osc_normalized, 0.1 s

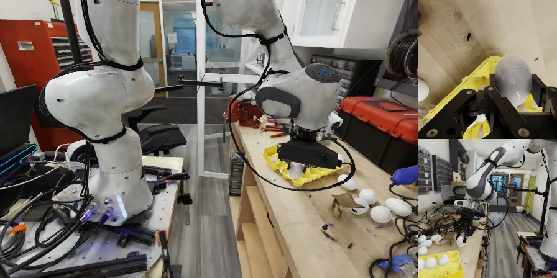R 532 67 97, 18 34 -92, -90 43 -2, 44. Camera 220 -484 467, 3 90 -44, 100 -3 2

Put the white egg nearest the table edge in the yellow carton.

[0.006, 0.045, -0.004, 0.053, -0.026, -0.005, 0.32]
